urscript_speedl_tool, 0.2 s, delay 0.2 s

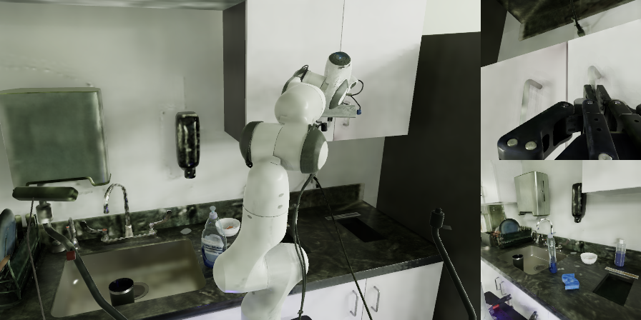R 364 249 1410, 13 69 72, -98 -1 19, 8. Camera 818, 0 29 96, 100 0 0

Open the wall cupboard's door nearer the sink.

speedl(in_tool([0.087, -0.043, -0.093, 0.08, 0.00, 0.06]), a=5)
rq_move(255)
